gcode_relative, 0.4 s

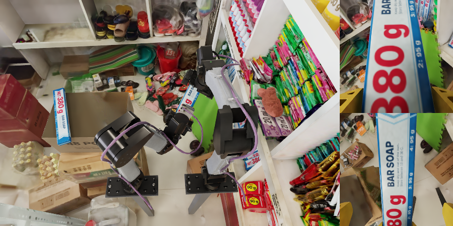R 367 -127 167, 41 8 -91, -43 -86 -27, 90. L 293 -57 63, 85 -29 -45, -44 -85 -28, 61. Camera -195 9 870, 53 -1 -85, -4 -100 -1

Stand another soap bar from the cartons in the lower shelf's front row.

T1 G91 G1 X-2.6 Y15.7 Z-44.3 A-0.4 B-1.8 C0.4 S87.1
T2 G91 G1 X-0.9 Y-0.3 Z0.3 A0.0 B0.2 C-0.3 S20.2
